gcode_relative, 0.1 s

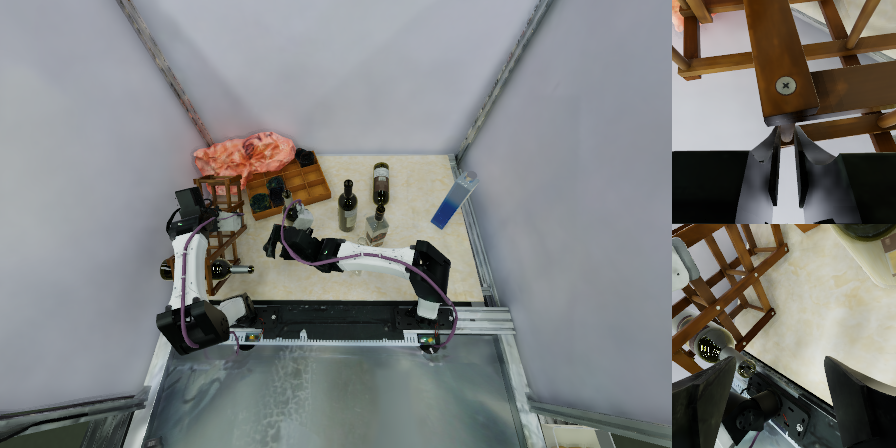R 196 184 196, 57 63 -53, 22 -73 -65, 85. L 282 467 231, 54 38 -75, -81 0 -58, 12. Camera -140 -20 973, 47 2 -88, 1 -100 -2

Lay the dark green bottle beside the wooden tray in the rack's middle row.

T1 G91 G1 X8.1 Y-5.3 Z6.5 A-3.4 B-1.5 C1.2 S85.6
T2 G91 G1 X0.0 Y0.0 Z0.0 A0.0 B0.0 C0.0 S0.0
